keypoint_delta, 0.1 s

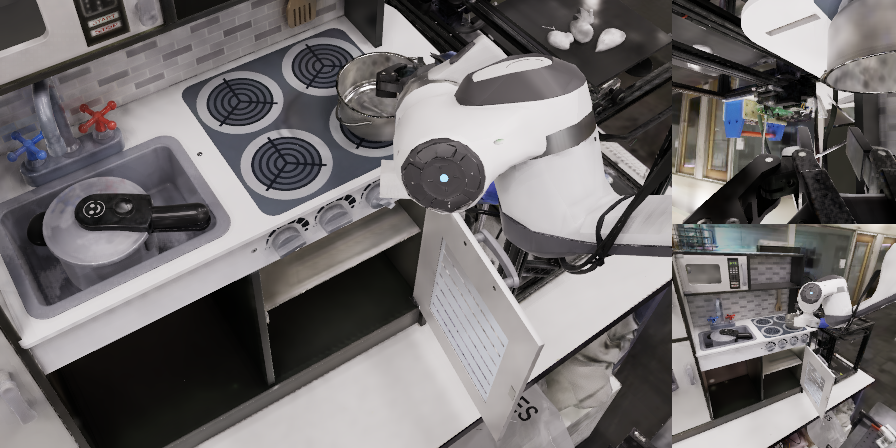R 119 706 743, 8 48 87, -100 2 8, 31. Camera 1344, 0 81 59, 100 0 0

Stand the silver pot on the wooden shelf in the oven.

R496554520501476512491474511
